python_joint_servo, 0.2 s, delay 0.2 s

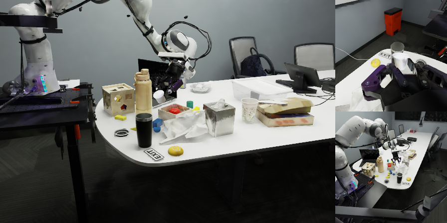R joints -17 55 12 -83 -49 90 -26, 517 -244 201, -60 -57 -56, -67 75 -4, 45. Camera 231 -1378 559, 25 90 -35, 96 -27 0
arm.servo_j([-0.297, 0.954, 0.202, -1.456, -0.862, 1.567, -0.451])
arm.gripper.move(0.045)

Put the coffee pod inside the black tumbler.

arm.servo_j([-0.288, 0.957, 0.199, -1.437, -0.860, 1.510, -0.497])
arm.gripper.move(0.005)
